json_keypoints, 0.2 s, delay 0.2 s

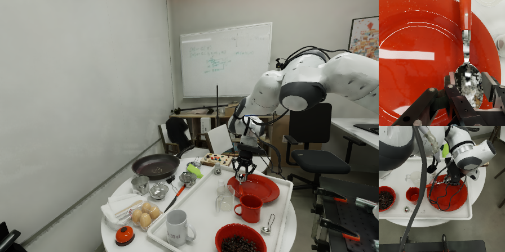R 542 -152 57, 5 51 -86, 95 24 20, 39. Camera 315 732 595, 50 -83 -26, -86 -51 -5
{"arm": {"points": [536.4, -212.7, 160.6, 514.0, -159.0, 51.5, 570.1, -144.5, 63.2]}}

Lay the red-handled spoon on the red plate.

{"arm": {"points": [536.4, -213.7, 133.9, 532.7, -154.7, 29.0, 551.9, -149.9, 33.0]}}
